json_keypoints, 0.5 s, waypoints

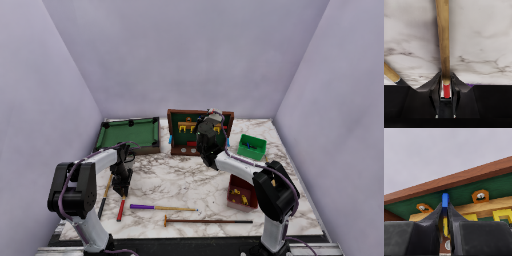R 505 -59 253, 100 -5 1, -5 -93 -35, 8. L 256 304 14, -10 1 -99, 2 -100 -1, 13. Camera -96 -5 840, 68 -2 -73, -2 -100 1
{"right": {"points": [384.8, -53.3, 252.4, 505.3, -46.3, 258.4, 504.0, -72.7, 248.5]}, "left": {"points": [268.7, 303.3, 133.6, 256.5, 287.8, 14.2, 255.8, 320.4, 14.4]}}

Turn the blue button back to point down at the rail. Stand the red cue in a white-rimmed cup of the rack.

{"right": {"points": [385.2, -54.3, 253.4, 505.9, -50.8, 253.0, 503.7, -77.8, 254.0]}, "left": {"points": [268.6, 303.3, 133.7, 256.4, 294.1, 14.2, 256.0, 314.1, 14.4]}}
